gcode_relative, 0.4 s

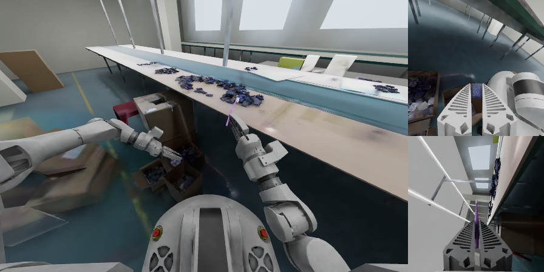R 437 -85 61, 94 27 22, 24 -3 -97, 10. L 474 176 -232, 2 -77 -64, -87 -33 37, 30. Base. Camera 43 23 315, 75 1 -66, 0 -100 -1

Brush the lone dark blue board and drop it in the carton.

T1 G91 G1 X0.0 Y0.0 Z0.0 A0.0 B0.0 C0.0 S0.0
T2 G91 G1 X13.9 Y-16.6 Z47.8 A0.1 B0.3 C0.1 S68.5
